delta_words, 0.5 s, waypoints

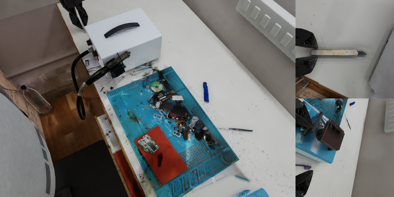R 249 520 -146, 48 59 65, 78 4 -62, 92. L -307 690 784, 11 99 -8, -62 1 -78, 16. Camera 710, 0 87 49, 100 0 0

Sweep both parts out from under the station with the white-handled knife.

L right 56 down 6 near 37 cw 1 close 16
